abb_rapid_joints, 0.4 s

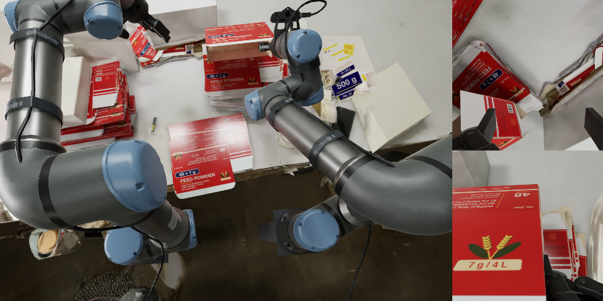R joints -67 -94 -118 -18 79 15, 630 -215 257, 67 7 -74, 6 -100 -4, 3. L joints -81 -101 -82 -78 74 227, 635 167 332, 20 -26 -95, 66 75 -7, 87. Camera 6 -18 979, 32 -2 -95, -6 -100 0
T_ROB_R: MoveAbsJ [-67.3,-93.7,-117.7,-18.0,78.9,15.0], vmax, fine, tool0;
T_ROB_R: g_MoveTo 3.0;
T_ROB_L: MoveAbsJ [-81.1,-100.7,-82.2,-78.2,73.5,227.4], vmax, fine, tool0;
T_ROB_L: g_MoveTo 87.2;

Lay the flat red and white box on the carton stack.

T_ROB_R: MoveAbsJ [-76.8,-103.5,-122.3,5.4,84.3,6.6], vmax, fine, tool0;
T_ROB_R: g_MoveTo 0.0;
T_ROB_L: MoveAbsJ [-87.7,-111.9,-72.5,-79.6,68.6,245.7], vmax, fine, tool0;
